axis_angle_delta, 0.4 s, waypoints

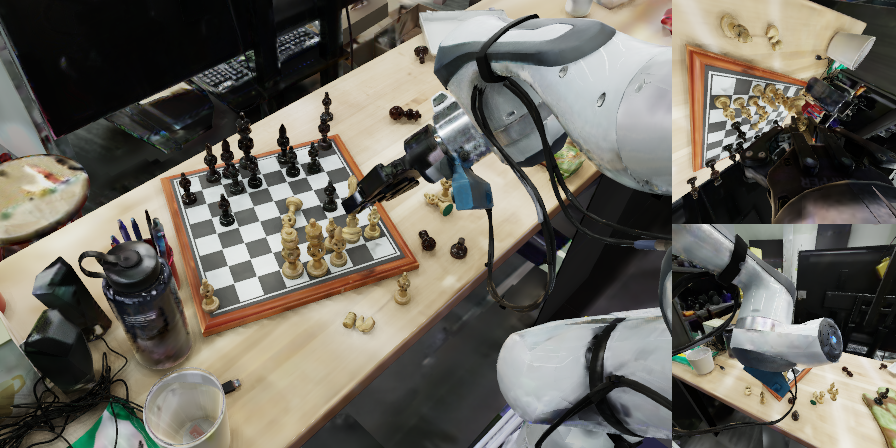R 402 -2 176, 43 63 -65, -13 75 64, 26. Camera -16 432 798, 49 -46 -74, -69 -73 0

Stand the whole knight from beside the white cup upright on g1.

position: -0.3 -2.9 -2.1; rotation: -0.45 -0.76 0.46 21.3; gripper: 0.0
